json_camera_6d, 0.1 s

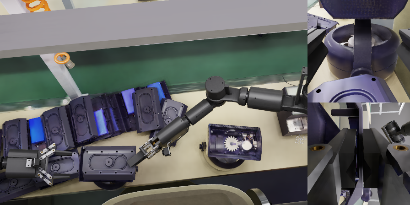R -64 188 998, -80 60 -6, -14 -29 -95, 5. L -293 216 1095, 99 5 14, -1 95 -31, 63. Camera 1232, 0 -33 -95
{"right": {"position": [-0.064, 0.188, 0.998], "rotation": [0.587, 0.745, -0.318, -0.143, -0.292, -0.946], "gripper": 0.005}, "left": {"position": [-0.293, 0.216, 1.095], "rotation": [0.147, -0.303, -0.942, -0.007, 0.952, -0.307], "gripper": 0.063}}

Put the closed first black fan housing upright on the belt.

{"right": {"position": [-0.064, 0.188, 0.998], "rotation": [0.586, 0.744, -0.320, -0.144, -0.293, -0.945], "gripper": 0.000}, "left": {"position": [-0.290, 0.220, 1.106], "rotation": [0.171, -0.298, -0.939, -0.008, 0.953, -0.304], "gripper": 0.060}}
